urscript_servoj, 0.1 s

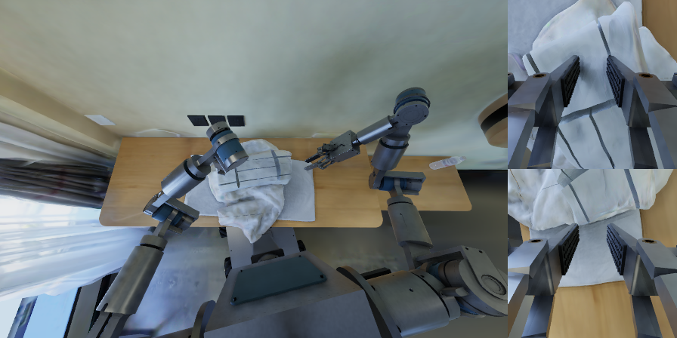R joints 156 -62 -100 -88 75 135 -22, 403 -270 238, 2 42 -91, 90 -41 -17, 32. L joints -151 -106 148 -76 -40 122 -135, 479 111 204, 8 13 -99, 91 -41 2, 31. Camera 246 20 874, 28 -6 -96, -21 -98 0
servoj([2.7178, -1.0832, -1.7410, -1.5321, 1.3159, 2.3545, -0.3758]) # right
rq_move(168) # right
servoj([-2.6321, -1.8498, 2.5821, -1.3225, -0.7048, 2.1365, -2.3593]) # left
rq_move(171) # left

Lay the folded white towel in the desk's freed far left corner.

rq_move(167) # right
servoj([-2.6288, -1.8497, 2.5846, -1.3212, -0.7024, 2.1342, -2.3614]) # left
rq_move(173) # left
